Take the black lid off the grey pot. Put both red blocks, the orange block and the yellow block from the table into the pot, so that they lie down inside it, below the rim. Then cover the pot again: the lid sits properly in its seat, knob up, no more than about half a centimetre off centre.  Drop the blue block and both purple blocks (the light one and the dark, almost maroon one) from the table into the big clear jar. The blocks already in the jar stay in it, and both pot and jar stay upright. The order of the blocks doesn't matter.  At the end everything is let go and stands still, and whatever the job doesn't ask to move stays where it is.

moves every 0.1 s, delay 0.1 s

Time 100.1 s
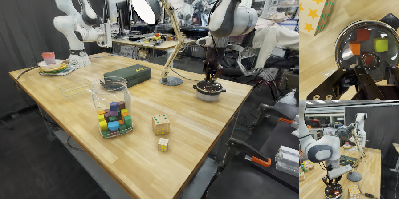C529 R576577432500600500532500405031e605423364

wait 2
R501498499
R501498499
R501498499
R501498499
R501498499
R501498499
R501498499500500500525
R501498499500500500525
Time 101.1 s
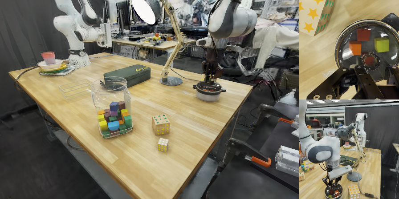C529 R575578432500600500532500405031e605424365

R501498499500500500525
R501498499500500500517
R501489499500500500538
R501479499500500500531
R501459498500500499529
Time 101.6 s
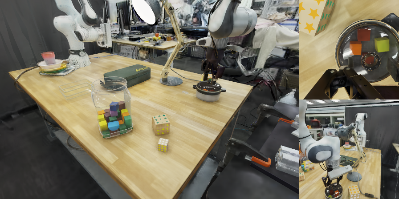C529 R575576433499600501532501405068e606422362

R501443496499500499519
R501439494499500500509
R500442491
R500462489
R501480488
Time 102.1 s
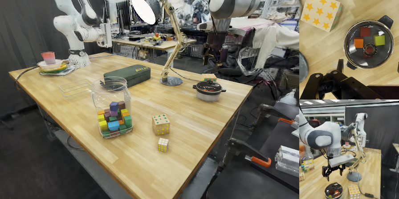C529 R575557435501600502531502405087e607416353

R501495488497499502500
R500502490497499502500
R499503492497498502500
R499502493497498502500
R498501495
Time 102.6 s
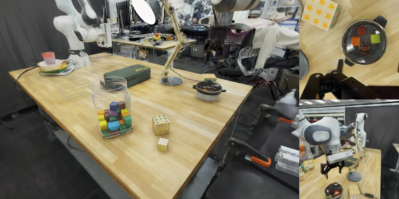C529 R576556432501600501531501405087e608414349

R499500497
hold
hold
hold
hold
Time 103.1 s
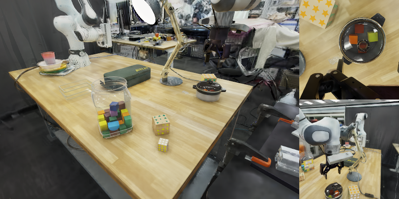C529 R576556432500600500532500405087e608414349

hold
hold
hold
hold
hold
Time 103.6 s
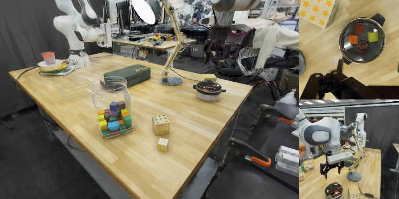C529 R576556432500600500532500405087e608414349

hold
hold
hold
hold
hold
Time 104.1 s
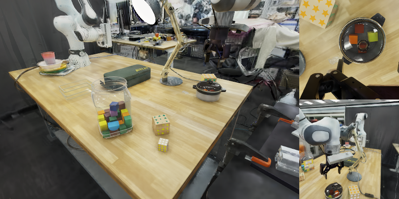C529 R576556432500600500532500405087e608414349

done
